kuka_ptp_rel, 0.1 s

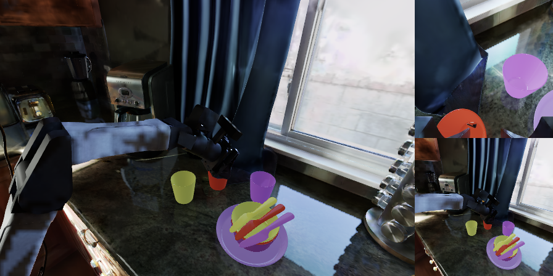R joints -7 122 109 -26 12 17, 564 -96 89, 72 -30 -62, -46 -88 -11, 43. Camera 131 -381 490, 68 56 -47, 64 -77 2

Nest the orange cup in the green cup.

PTP_REL {A1 0.02, A2 0.01, A3 0.05, A4 -0.12, A5 0.02, A6 0.02}
GRIP(43.8)
